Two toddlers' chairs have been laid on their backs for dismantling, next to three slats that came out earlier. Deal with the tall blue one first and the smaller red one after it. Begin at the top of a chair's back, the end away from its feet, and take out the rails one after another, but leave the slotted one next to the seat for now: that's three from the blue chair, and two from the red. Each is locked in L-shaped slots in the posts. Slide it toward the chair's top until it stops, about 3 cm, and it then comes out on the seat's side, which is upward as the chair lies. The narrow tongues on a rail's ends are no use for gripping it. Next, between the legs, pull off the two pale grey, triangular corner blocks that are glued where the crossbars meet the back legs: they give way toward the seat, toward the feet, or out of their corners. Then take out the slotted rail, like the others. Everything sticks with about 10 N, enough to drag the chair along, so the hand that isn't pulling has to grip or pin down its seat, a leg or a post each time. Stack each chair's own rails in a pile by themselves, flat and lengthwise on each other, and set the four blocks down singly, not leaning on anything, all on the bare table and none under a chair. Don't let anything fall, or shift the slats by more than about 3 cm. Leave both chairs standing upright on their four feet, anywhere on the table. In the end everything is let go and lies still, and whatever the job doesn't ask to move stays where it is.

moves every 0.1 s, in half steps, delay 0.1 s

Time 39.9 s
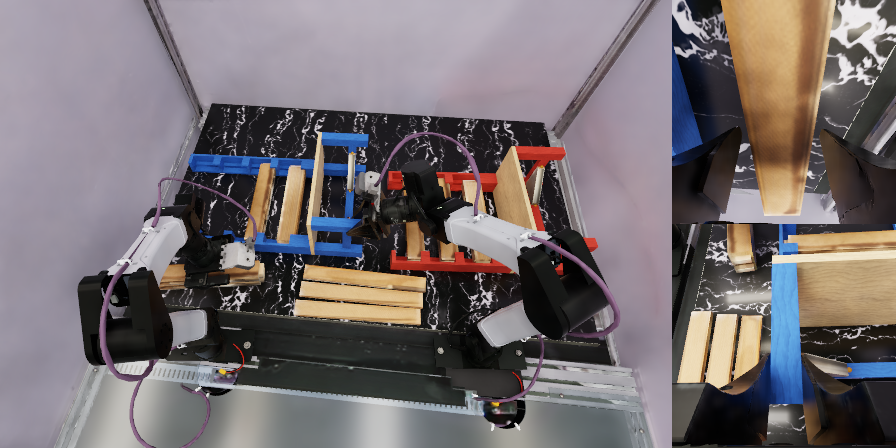C560 R504693356406535505506501600024 L419722337518598500504500400069

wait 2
L501466501500496500500
L501432501499494499500
L509424516499478499500
L515432529499462499500
L526462536493450498508
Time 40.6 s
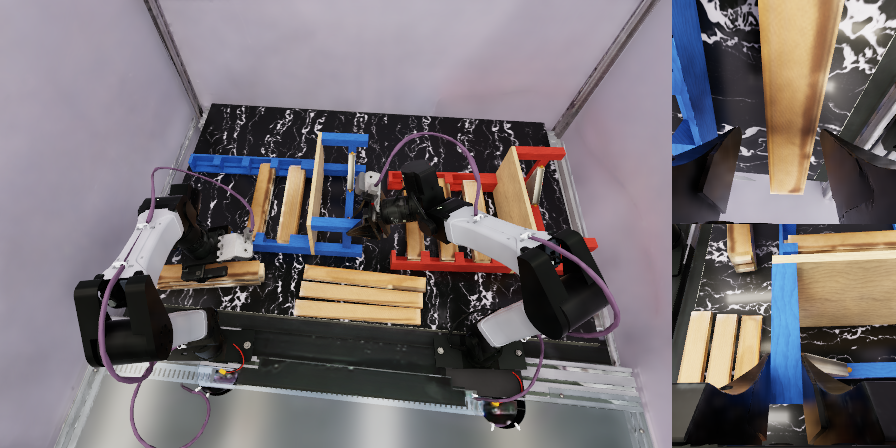C560 R504693356406535505506501600024 L419714340517598503509502400069

L533478546490444498508
L537484563493440498509
L537486577497436500500
L537488590503434500500
L538490597504434502500
